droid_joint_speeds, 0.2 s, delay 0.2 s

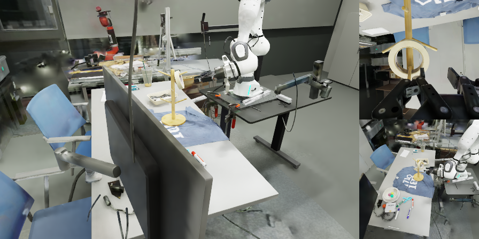R joints 43 -4 -7 -154 -99 115 151, 485 105 315, 81 -51 -30, 55 84 4, 47. Camera 1166 1170 749, -41 -77 -49, -88 47 0

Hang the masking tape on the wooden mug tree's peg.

[0.02, 0.01, 0.00, 0.01, 0.02, -0.03, 0.02, 0.46]
